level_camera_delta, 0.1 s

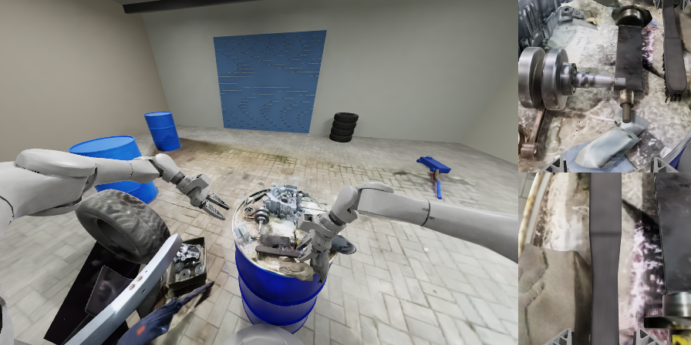R 175 615 364, -34 94 6, 16 0 99, 38. L -163 525 507, 69 72 -6, -9 0 -100, 55. Base. Camera 669, 0 51 86, 100 0 0

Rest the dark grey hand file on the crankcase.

R496505501500500500501 L500500500500500500502 B500500500
